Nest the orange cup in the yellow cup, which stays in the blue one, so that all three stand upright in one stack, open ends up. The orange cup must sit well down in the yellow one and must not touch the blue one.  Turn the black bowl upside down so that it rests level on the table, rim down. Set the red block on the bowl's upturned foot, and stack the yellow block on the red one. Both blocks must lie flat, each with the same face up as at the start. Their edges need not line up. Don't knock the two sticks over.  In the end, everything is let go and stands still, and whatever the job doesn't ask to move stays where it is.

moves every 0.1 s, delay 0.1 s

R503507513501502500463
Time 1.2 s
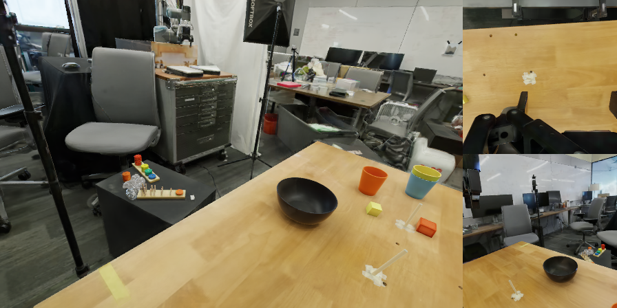C527 R594518306506600492428499431084e669425225

R506513526501504499463
R510519539502506499466
R509518537501505499475
R509518540502505499484
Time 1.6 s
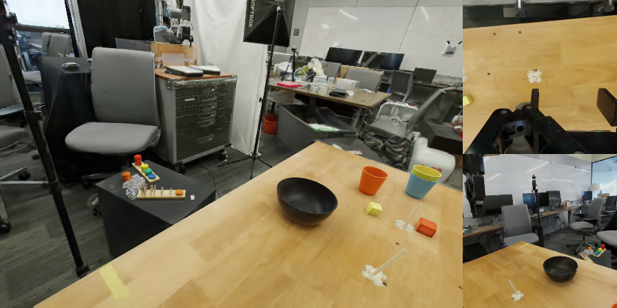C527 R595522311505600493425499434058e667424227

R508517543502505499493
R508517548503505498500
R507513541502504498500
R507515543502504498500
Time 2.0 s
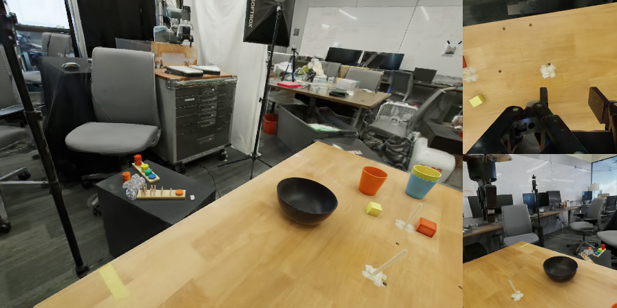C527 R598528321506600494421501438046e662422233

R507516545502504499500
R509518549502505499500
R508514542502504499500
R508515544502504498500
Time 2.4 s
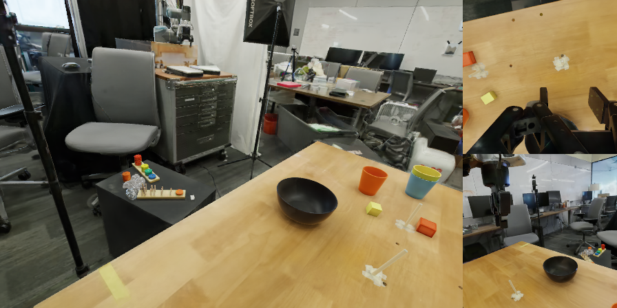C527 R601533331506600495418502443046e657421241

R508516546502504498500
R509518550502504498500
R507515542502504498500
R508516544502504498500
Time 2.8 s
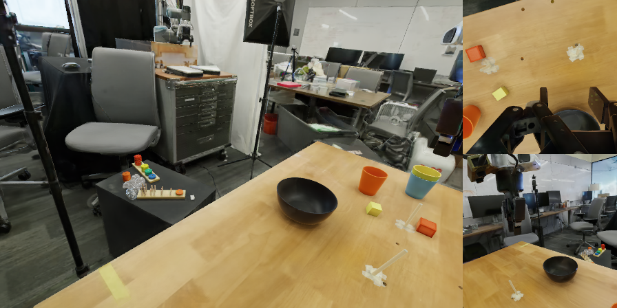C527 R603538342507600496415504447046e652422249

R508517546502504498500
R510518550503505498500
R508515543502504498500
R509516544502504498500
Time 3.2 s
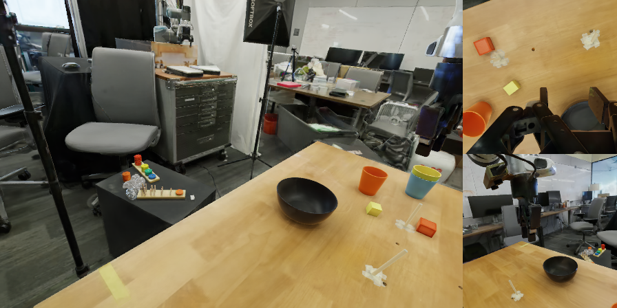C527 R606543352508600497413505452046e647423258

R508517546503504498500
R509519551503505498500
R508516543502504499500
R508517544502505499500
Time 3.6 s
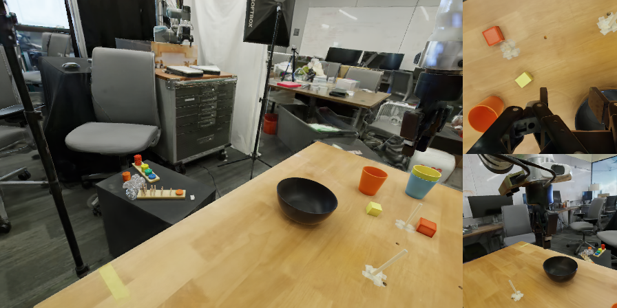C527 R609548363509600498411508456046e642426266

R507518546502505499500
R507519550503506499500
R505516542502505500500
R505517543502506500500
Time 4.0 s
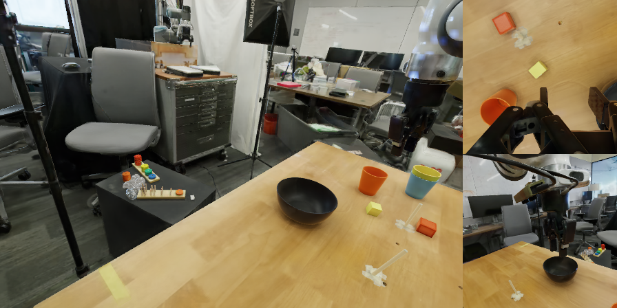C527 R612553374511599500409510460046e638430275

R505518545502507500500
R506519550502507500500
R504516543502506500500
R505518544502507500500
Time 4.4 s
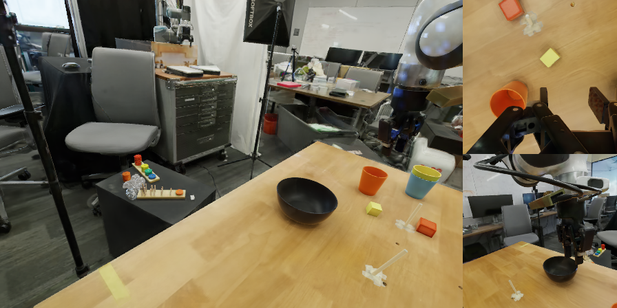C527 R615558384512599500407512464046e635435283

R505519546502507500500
R506520548503508500500
R505517543502507500500
R504516540502506500500
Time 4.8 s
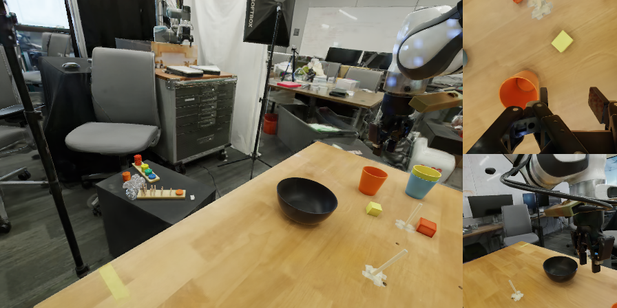C527 R617564394513599501406513469046e633442291

R503513536502505500500
R502511532502505500500
R502509528501505501500
R501507523501505501500
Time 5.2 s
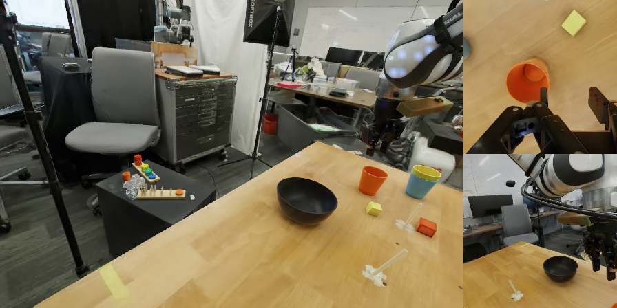C527 R619568403514599503405514473046e631448297

R501505520501504501500
R501504517500504500500
R500503515500504500500
R501503514500504500500
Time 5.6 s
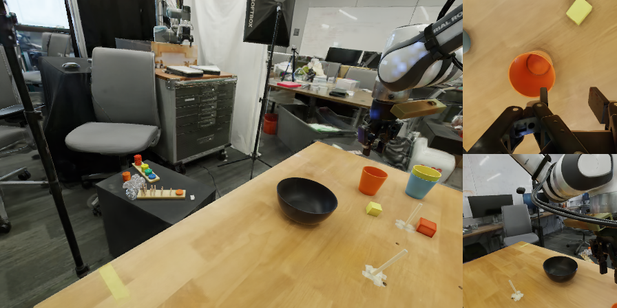C527 R619570407514599504404515475046e631451300

R501503513499503500500
R501502511499503501500
R501501508499503501500
R500500505
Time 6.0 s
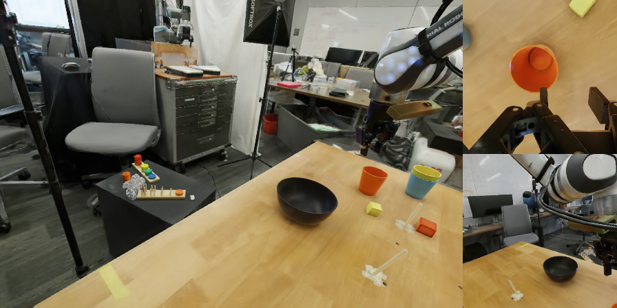C527 R620571410514599504404515476046e630454302

R500499504
R499498503
R499498503
R500498502
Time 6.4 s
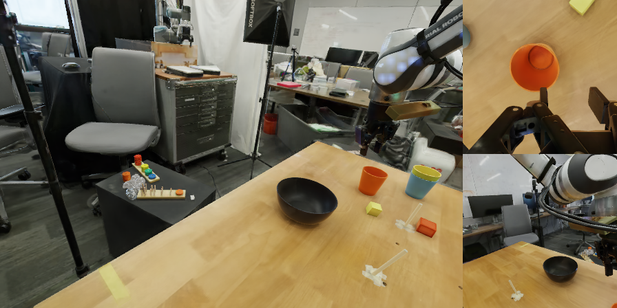C527 R620572411514599504404515477046e630454302

hold
hold
hold
hold
